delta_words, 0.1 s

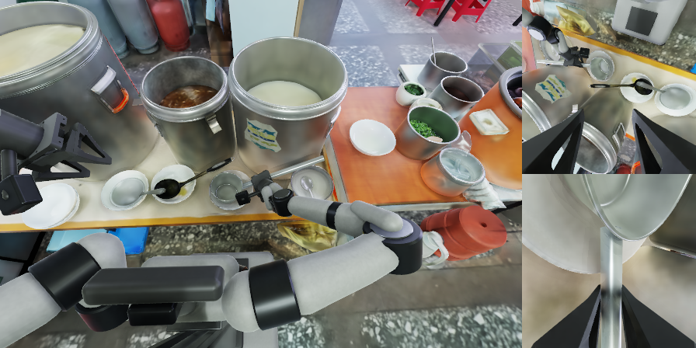R 4 735 385, -30 73 61, -38 -68 62, 21. L -302 343 209, 39 91 13, -87 41 -26, 54. Base. Camera 807, 2 87 49, 100 -2 0

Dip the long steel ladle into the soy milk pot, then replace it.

R right 2 up 1 away 2 tipaway 0 close 21 L right 0 tipaway 0 open 1 B500500500
